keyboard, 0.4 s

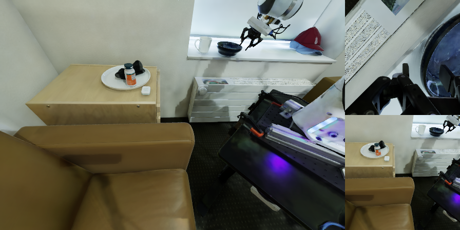R 510 270 940, -16 94 30, -71 -32 62, 49. Camera 353, 4 72 69, 100 -5 0

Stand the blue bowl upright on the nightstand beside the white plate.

> a2 f11 w4
